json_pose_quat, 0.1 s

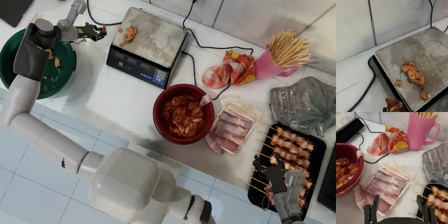R 261 -417 273, 73 32 -61, 40 -92 -1, 70. L 525 424 157, 59 -38 -71, -51 -86 4, 26. Camera 190 -41 1078, 11 4 -99, 38 -93 0
{"right": {"position": [0.261, -0.417, 0.273], "rotation": [0.094, -0.878, -0.180, -0.434], "gripper": 0.070}, "left": {"position": [0.525, 0.424, 0.157], "rotation": [0.117, 0.893, -0.239, 0.363], "gripper": 0.026}}

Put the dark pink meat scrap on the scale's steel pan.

{"left": {"position": [0.559, 0.400, 0.165], "rotation": [0.118, 0.901, -0.247, 0.337], "gripper": 0.023}}
